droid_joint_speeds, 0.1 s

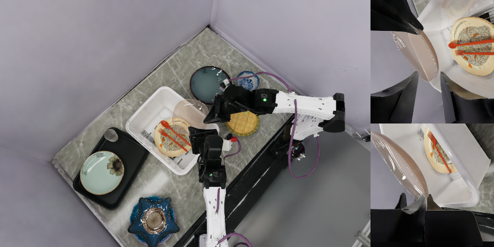R joints 32 84 76 -36 -4 86, 329 -47 238, 57 44 -70, -55 -43 -72, 4. L joints -47 83 69 -24 -9 84, 333 35 241, 64 -48 -60, -48 36 -80, 40. Camera 188 232 1119, 21 -22 -95, -72 -69 0

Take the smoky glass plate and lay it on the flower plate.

[0.00, 0.00, 0.00, 0.00, 0.00, 0.00, 1.00, 0.00, -0.01, -0.01, 0.00, 0.00, 0.00, 0.53]
